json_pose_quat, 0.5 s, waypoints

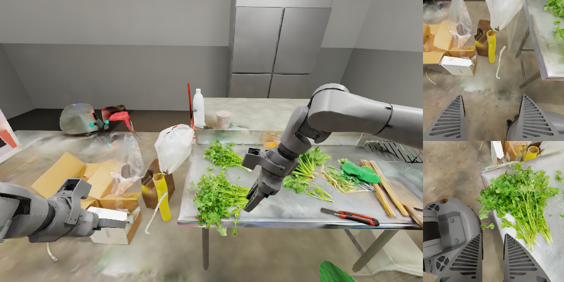R 447 -109 145, 9 29 -95, 95 -31 0, 45. L 376 371 116, 50 1 -87, 1 -100 -1, 119. Base. Camera 42 26 636, 86 0 -51, 0 -100 1
{"right": {"position": [0.447, -0.109, 0.145], "rotation": [0.091, -0.801, -0.578, -0.124], "gripper": 0.045}, "left": {"position": [0.376, 0.371, 0.116], "rotation": [0.004, -0.966, -0.003, -0.257], "gripper": 0.119}, "base": [0.000, 0.000, 0.000]}

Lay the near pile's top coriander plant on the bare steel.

{"right": {"position": [0.447, -0.110, 0.145], "rotation": [0.093, -0.802, -0.578, -0.119], "gripper": 0.044}, "left": {"position": [0.377, 0.370, 0.117], "rotation": [0.012, -0.967, -0.006, -0.256]}, "base": [0.025, 0.000, 0.000]}
